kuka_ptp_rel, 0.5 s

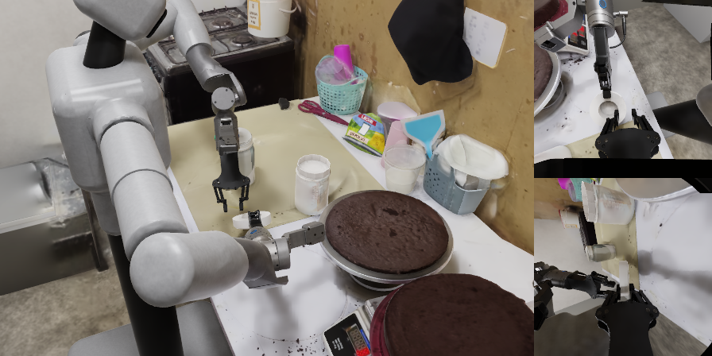R joints 28 95 -75 -123 125 27 19, 246 -154 120, 21 84 -50, -6 -50 -87, 21. L joints -90 35 112 -121 -66 25 -17, 221 -88 130, -18 -68 -71, -97 25 0, 30. Camera -55 -967 930, 30 73 -61, 92 -38 0

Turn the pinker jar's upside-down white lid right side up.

R: PTP_REL {A1 -0.06, A2 0.03, A3 -0.25, A4 -0.21, A5 -29.45, A6 -13.01, A7 9.75}
R: GRIP(14.2)
L: PTP_REL {A1 -2.58, A2 8.58, A3 -1.77, A4 -1.78, A5 2.69, A6 -0.08, A7 -8.99}
L: GRIP(45.5)
